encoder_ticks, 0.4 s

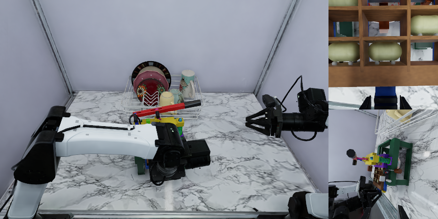R joints -12 68 48 -44 -69 11, 257 -293 229, 34 88 -32, 16 -39 -91, 29. L joints -80 122 105 -71 -20 -88, 135 -1 108, 36 4 -93, 15 -99 2, 35. Camera -186 11 652, 77 -1 -64, 0 -100 2
1915,2823,2596,1543,1265,2170,29,1142,3434,3238,1243,1819,1052,35

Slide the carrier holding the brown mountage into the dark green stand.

1915,2823,2596,1543,1265,2170,30,1141,3436,3241,1243,1796,1057,35
